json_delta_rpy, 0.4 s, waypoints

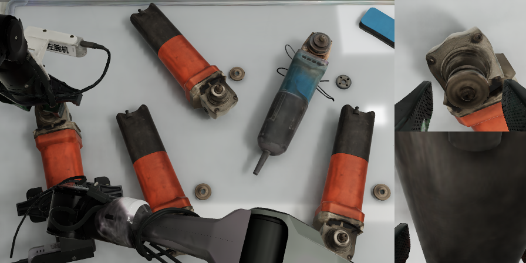R 213 230 49, 32 27 -91, -22 95 20, 80. L 355 271 119, 0 0 -100, -22 -98 0, 49. Camera 3 2 886, 37 1 -93, -1 -100 -1

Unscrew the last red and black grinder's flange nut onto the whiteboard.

{"right": {"position": {"x": 1.2, "y": 2.8, "z": 1.4}, "rotation": {"roll": 0.4, "pitch": -0.5, "yaw": 0.5}, "grip": 0.79}, "left": {"position": {"x": 2.1, "y": -0.3, "z": -1.8}, "rotation": {"roll": -0.1, "pitch": -0.4, "yaw": 0.0}, "grip": 0.48}}
